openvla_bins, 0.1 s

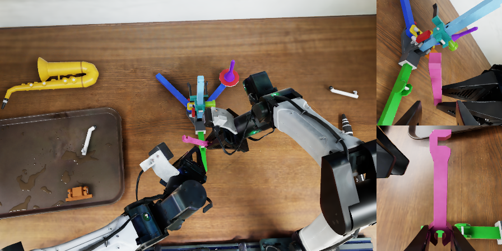R 60 46 810, -76 40 51, -8 -84 54, 19. L 10 70 761, 26 -66 71, 57 -49 -66, 29. Camera 890, 0 -36 -93

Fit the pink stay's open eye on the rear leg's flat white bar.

128 128 128 128 128 128 15 128 127 130 127 127 128 78
